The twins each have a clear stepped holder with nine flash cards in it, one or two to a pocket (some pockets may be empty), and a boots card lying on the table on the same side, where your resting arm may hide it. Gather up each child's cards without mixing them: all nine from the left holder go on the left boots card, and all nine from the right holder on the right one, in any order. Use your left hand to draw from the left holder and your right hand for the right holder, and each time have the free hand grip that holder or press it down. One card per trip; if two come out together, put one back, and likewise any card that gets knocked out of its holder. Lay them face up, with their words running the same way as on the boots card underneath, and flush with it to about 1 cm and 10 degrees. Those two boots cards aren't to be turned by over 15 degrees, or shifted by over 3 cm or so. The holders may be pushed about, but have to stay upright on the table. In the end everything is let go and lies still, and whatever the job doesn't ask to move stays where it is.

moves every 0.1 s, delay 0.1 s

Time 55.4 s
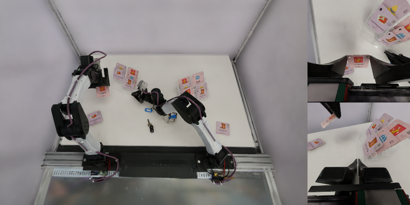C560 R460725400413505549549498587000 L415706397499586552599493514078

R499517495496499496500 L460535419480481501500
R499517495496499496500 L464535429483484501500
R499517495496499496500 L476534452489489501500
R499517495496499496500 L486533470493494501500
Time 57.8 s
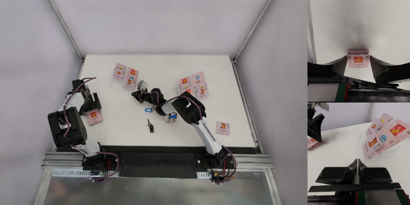C560 R460725400413505549549498587000 L400729368489595528593500538078

R499517495496499496500 L500498502
R499517495496499496500 L500498502
R499517495496499496500 L500498502
R499517495496499496500 L500498502501500500514
R499517495496499496500 L500498502501500500513
R499517495496499496500 L500498502501500500511
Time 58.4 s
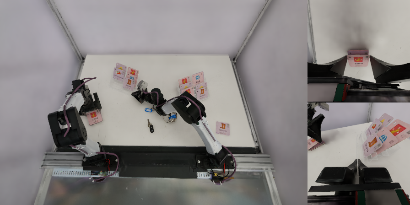C560 R460725400413505549549498587000 L400729368489596527593500538080

R499517495496499496500 L500498502
R499517495496499496500 L500498502
R499517495496499496500 L500498502
R499517495496499496500 L501484502
R499517495496499496500 L502469503501501500500
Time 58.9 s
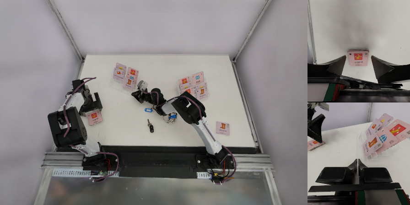C560 R460725400413505549549498587000 L400729368489596527593500538090

R499517495496499496500 L518457517509508500500
R499517495496499496500 L535451529517515500500
R499517495496499496500 L554457539525522500500
R499517495496499496500 L567465548529528499500
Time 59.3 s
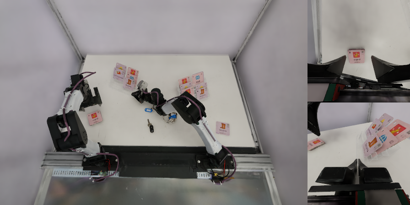C560 R460725400413505549549498587000 L401720372488593533594500535090

R499517495496499496500 L570471556533529498500
R499517495496499496500 L570477559535530498500
R499517495496499496500 L570481560536530498500
R499517495496499496500 L571479563538531498500
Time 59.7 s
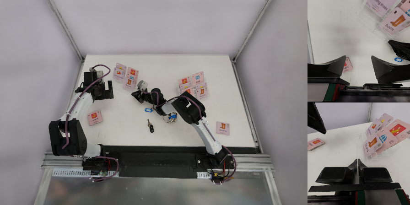C560 R460725400413505549549498587000 L421711385501581558600494507090

R499517495496499496500 L572478566539531497500
R499517495496499496500 L574481567539531498500
R499517495496499496500 L567489562534528498500
R499517495496499496500 L561493556531524498500
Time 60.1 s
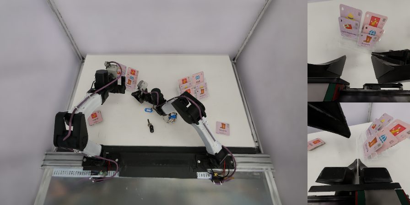C560 R460725400413505549549498587000 L442708405523557579596497474090

R499517495496499496500 L545495544523517498500
R499517495496499496500 L533495536518511498500
R499517495496499496500 L523486525514507497500
R499517495496499496500 L517479519513505497500
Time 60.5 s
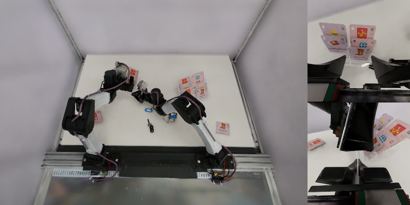C560 R460725400413505549549498587000 L452714416534547582592501461090

R499517495496499496500 L515480511510505497500
R499517495496499496500 L514484508508505498500
R499517495496499496500 L513487506507505498500
R499517495496499496500 L513488506506504498500
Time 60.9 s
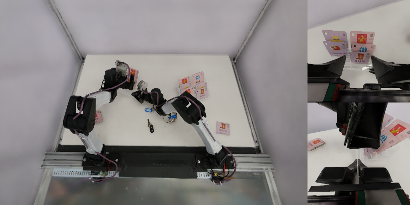C560 R460725400413505549549498587000 L453712419535543583592502460090

R499517495496499496500 L512490505505504499500
R499517495496499496500 L508494503503503499500
R499517495496499496500 L504499501
R499517495496499496500
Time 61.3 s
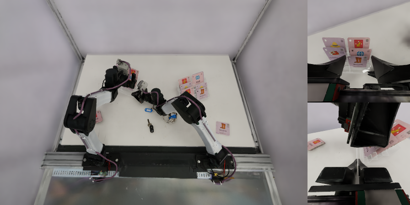C560 R460725400413505549549498587000 L456709421539537584590503457090

R499517495496499496500 L498503499
R499517495496499496500 L498503499
R499517495496499496500 L498503499
R499517495496499496500 L498502499
R499517495496499496500 L498502499
R499517495496499496500 L498502499
R499517495496499496500 L498502499
R499517495496499496500 L499502499
R499517495496499496500 L499502499
R499517495496499496500 L496504503500499498500
R499517495496499496500 L494504508501498496500
R499517495496499496500 L495507508501499496500
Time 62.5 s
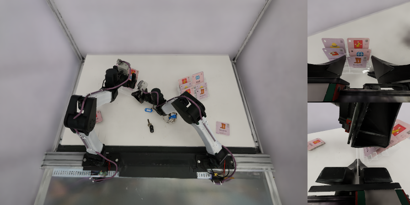C560 R460725400413505549549498587000 L456709421540537584590503456090

R499517495496499496500 L497506508502499497500
R499517495496499496500 L497504504503499497500
R499517495496499496500 L498503501503499497500
R499517495496499496500 L497505498503499497500
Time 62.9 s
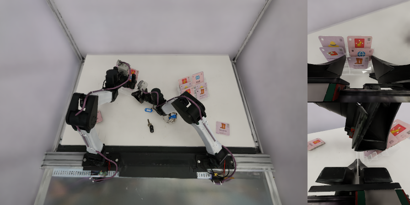C560 R460725400413505549549498587000 L456712422540537584590503456090

R499517495496499496500 L496510495
R499517495496499496500 L496511494
R499517495496499496500 L496508496
R499517495496499496500 L496504498
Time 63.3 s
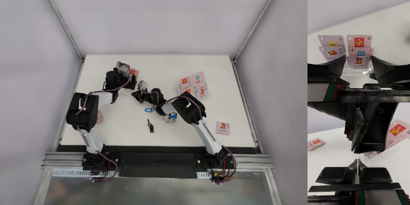C560 R460725400413505549549498587000 L456713422540535585590503456090

R499517495496499496500 L496503498
R499517495496499496500 L496504498
R499517495496499496500 L496505497
R499517495496499496500 L497504498
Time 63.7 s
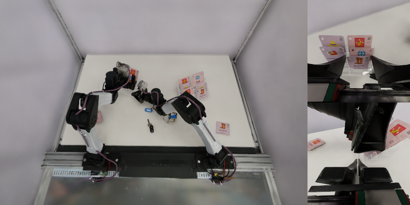C560 R460725400413505549549498587000 L455713422540534585590503457090

R499517495496499496500 L499503498
R499517495496499496500
R499517495496499496500
R499517495496499496500
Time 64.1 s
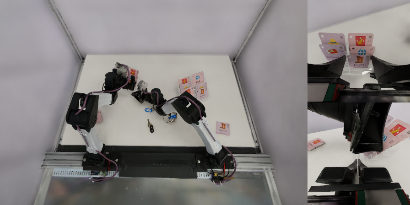C560 R460725400413505549549498587000 L455714421540534585590501457090

R499517495496499496500
R499517495496499496500
R499517495496499496500 L500501500499500501483
R499517495496499496500 L500501500499500501483
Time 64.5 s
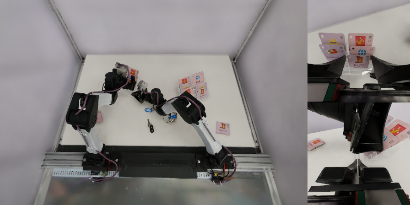C560 R460725400413505549549498587000 L455714421540534585590501457088

R499517495496499496500 L500501500499500501487
R499517495496499496500 L500501500499500501495
R499517495496499496500
R499517495496499496500
R499517495496499496500 L500498500499500500506
R499517495496499496500 L501496501
R499517495496499496500 L502490504
R499517495496499496500 L503483506
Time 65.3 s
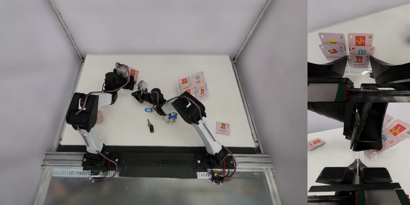C560 R460725400413505549549498587000 L455714421540534585590501457078

R499517495496499496500 L505467509
R499517495496499496500 L507451512
R499517494496499496500 L496432504498495500500
R498517494496499496500 L484415496496490500500
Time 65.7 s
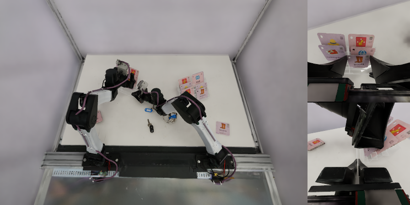C560 R460725400413505549549498587000 L455712423540540582590499457078

R498517494496499496500 L466432474486482501500
R499517494496499496500 L451461457475474501500
R499517494496499496500 L441502444464469501500
R499517494496499496500 L434529438457465502500
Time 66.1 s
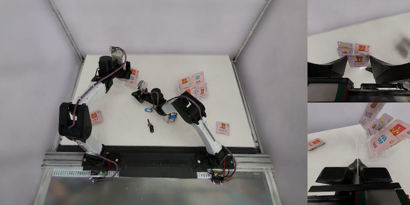C560 R460725400413505549549498587000 L449691418530547583595495469078

R498517494496499496500 L433537435456464502500
R498517494496499496500 L434531432458464502500
R498517494496499496500 L434525431465468502500
R498517494496499496500 L433525431470472502500
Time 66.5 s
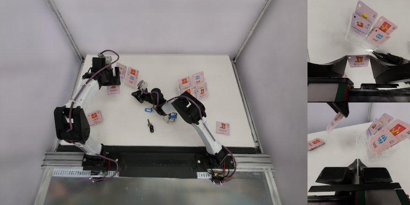C560 R460725400413505549549498587000 L431701401506578562599490503078

R499517494496499496500 L434530430475477503500
R498517494496499496500 L437532429479481503500
R498517494496499496500 L444532433482485503500
R499517494496499496500 L450530441485489503500
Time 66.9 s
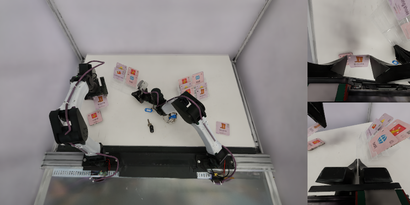C560 R460725400413505549549498587000 L411712382494592539595494530078

R498517494496499496500 L466530461491494503500
R498517494496499496500 L480532475495498503500
R499517494496499496500 L492526490499501504500
R498517494496499496500 L494520500502502504500
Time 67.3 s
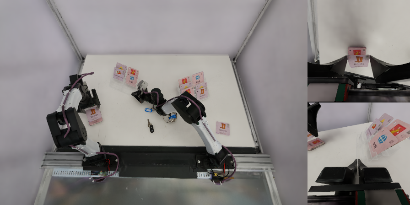C560 R460725400413505549549498587000 L401723368491596526592498539078

R498517494496499496500 L495513505503502504500
R498517494496499496500 L495511504502501504500
R499517494496499496500 L496508501501501503500
R499517494496499496500 L496506499
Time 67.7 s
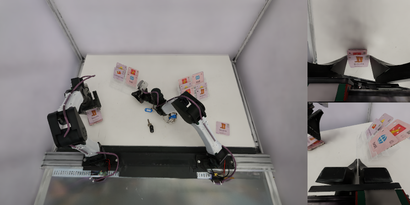C560 R460725400413505549549498587000 L401726369491596528592498538078

R498517494496499496500 L496504498
R499517494496499496500 L497504498
R499517494496499496500 L498504497
R498517494496499496500 L498504497
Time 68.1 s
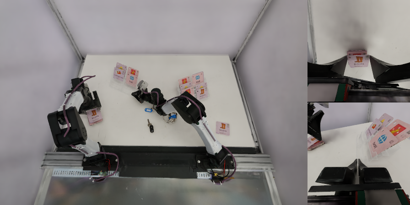C560 R460725400413505549549498587000 L401727370490595529593498538078

R498517494496499496500 L498502498
R499517494496499496500 L498501499
R499517494496499496500
R499517494496499496500
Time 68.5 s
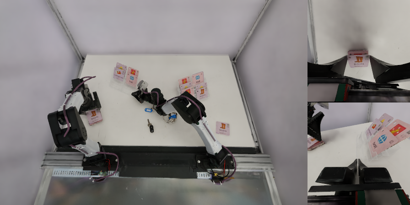C560 R460725400413505549549498587000 L400728369489595528593500537078

R498517494496499496500
R499517494496499496500
R499517494496499496500
R498517494496499496500 L501500500500500500514
R498517494496499496500 L501500500500500500513
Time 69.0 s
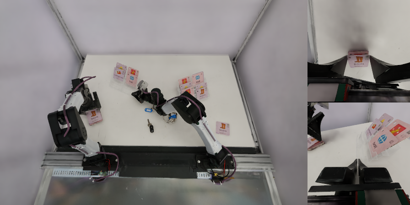C560 R460725400413505549549498587000 L400728369488595528593500537078

R498517494496499496500 L500500500500500500511
R499517494496499496500
R499517494496499496500
R498517494496499496500
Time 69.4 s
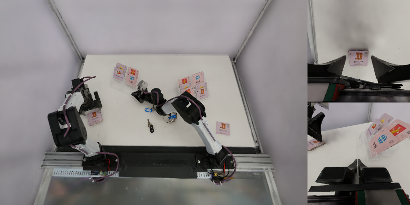C560 R460725400413505549549498587000 L400728369488595528593500537090

R498517494496499496500 L501485501
R498517494496499496500 L501470501
R499517494496499496500 L511455519508507500500
R499517494496499496500 L520443539517513500500
R499517494496499496500 L534443558526521500500
R498517494496499496500 L544446568531527499500
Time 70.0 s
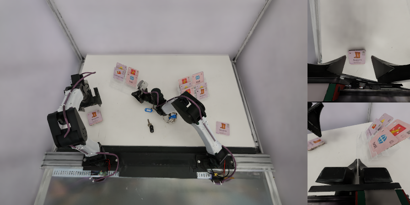C560 R460725400413505549549498587000 L401722372488594531594500535090

R499517494496499496500 L548451577536530498500
R499517494496499496500 L549451584539531498500
R498517494496499496500 L549451589542532498500
R498517494496499496500 L550452592542533498500
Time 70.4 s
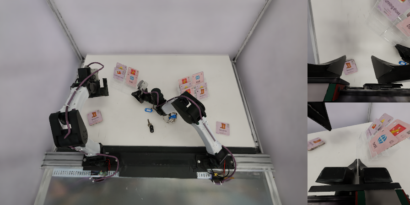C560 R460725400413505549549498587000 L414712392501582558600494506090

R498517494496499496500 L551455593542533498500
R499517494496499496500 L553454593543534498500
R499517494496499496500 L550457587540530498500
R498517494496499496500 L547460579536526498500
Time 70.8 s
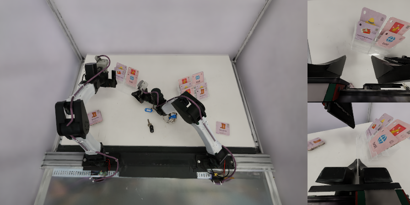C560 R460725400413505549549498587000 L426710416521562576597495477090

R499517494496499496500 L536467561528519498500
R499517494496499496500 L528472546521513499500
R498517494496499496500 L519472529516509499500
R498517494496499496500 L514471520513506499500
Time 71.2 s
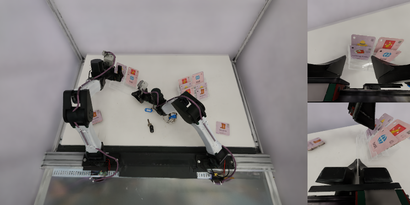C560 R460725400413505549549498587000 L434710432533548582593499463090

R499517494496499496500 L512471514511506499500
R498517494496499496500 L511472512509505499500
R498517494496499496500 L511474510508505499500
R498517494496499496500 L511475510508505499500
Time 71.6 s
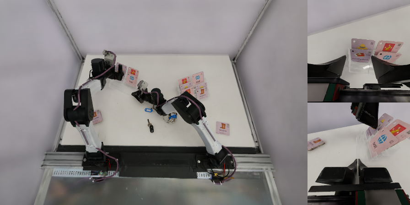C560 R460725400413505549549498587000 L434709434534545583593501462090

R499517494496499496500 L510479508507505499500
R498517494496499496500 L507487504505503499500
R499517494496499496500 L503494501
R498517494496499496500
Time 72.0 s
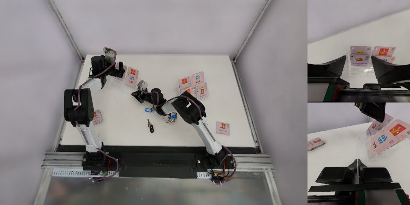C560 R460725400413505549549498587000 L437704436537539584591502459090

R498517494496499496500
R499517494496499496500
R498517494496499496500 L499501499
R499517494496499496500 L499501499
R498517494496499496500 L499501499
R499517494496499496500 L499501499
R498517494496499496500 L499501499
R498517494496499496500 L499501499
R499517494496499496500 L499501499
R498517494496499496500 L501504502501501499500
R498517494496499496500 L502507505503503498500
R498517494496499496500 L503510507503503498500
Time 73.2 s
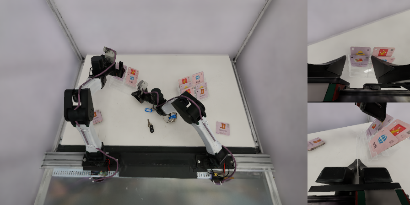C560 R460725400413505549549498587000 L437703437538537585591503458090

R498517494496499496500 L504516508501503498500
R499517494496499496500 L501522503
R499517494496499496500 L498522498
R499517494496499496500 L497518496
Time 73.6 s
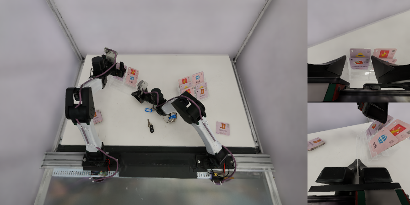C560 R460725400413505549549498587000 L438705439540535585590504456090

R498517494496499496500 L496518494
R498517494496499496500 L497515495
R499517494496499496500 L498513497
R499517494496499496500 L498510498
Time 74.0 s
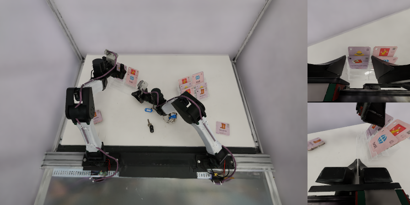C560 R460725400413505549549498587000 L439707437541534584589504455090

R498517494496499496500 L498510498
R499517494496499496500 L498511498
R498517494496499496500 L497511498
R499517494496499496500 L498511498
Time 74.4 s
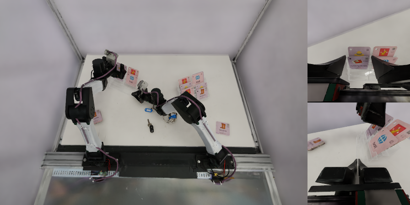C560 R460725400413505549549498587000 L439707437541534585589504455090

R499517494496499496500 L497509499
R498517494496499496500 L497506499
R498517494496499496500 L497503500
R498517494496499496500 L498500500
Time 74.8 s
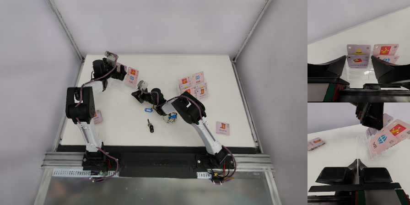C560 R460725400413505549549498587000 L439709437542535584589503454090

R499517494496499496500
R498517494496499496500
R499517494496499496500
R498517494496499496500 L500499500500500500483
R499517494496499496500 L500499500500500500483
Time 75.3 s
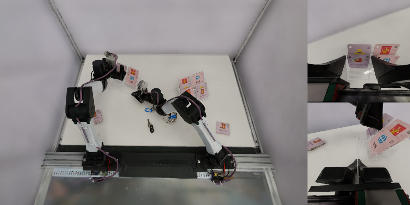C560 R460725400413505549549498587000 L438709437542535584589502455088

R499517494496499496500 L500499500500500500487
R498517494496499496500
R498517494496499496500
R498517494496499496500
R499517494496499496500 L500497500500500500506
R498517494496499496500 L500495501
R498517494496499496500 L502489504
R499517494496499496500 L504482506
R498517494496499496500 L505465509
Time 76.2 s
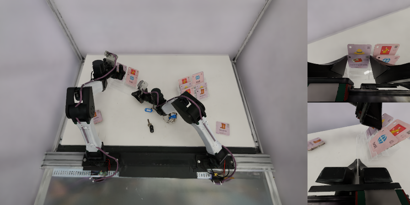C560 R460725400413505549549498587000 L438709437542536584589502455078

R499517494496499496500 L507448512
R498517494496499496500 L501432501496495501500
R498517494496499496500 L493423486491490501500
R498517494496499496500 L480445458479481501500
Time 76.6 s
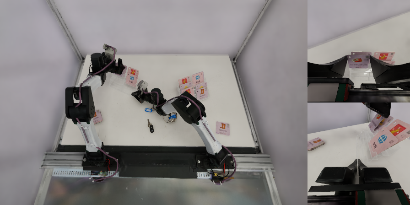C560 R460725400413505549549498587000 L438699441541537583590501456078

R499517494496499496500 L470467438472474502500
R498517494496499496500 L462499424464468502500
R499517494496499496500 L458524419458465502500
R498517494496499496500 L454536417456464502500
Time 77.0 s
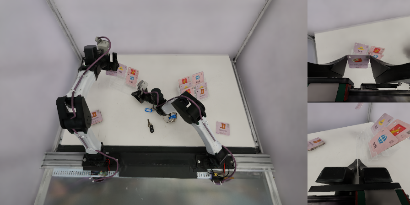C560 R460725400413505549549498587000 L431688426524555580597493476078

R498517494496499496500 L453536415456464503500
R498517494496499496500 L449531413463467504500
R498517494496499496500 L447526411471471504500
R499517494496499496500 L449526411477477504500
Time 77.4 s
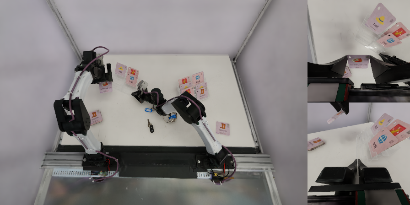C560 R460725400413505549549498587000 L421702407505582557599489506078

R498517494496499496500 L452531409480481504500
R498517494496499496500 L458533420482484504500
R498517494496499496500 L463535428484487504500
R498517494496499496500 L475535450489492504500
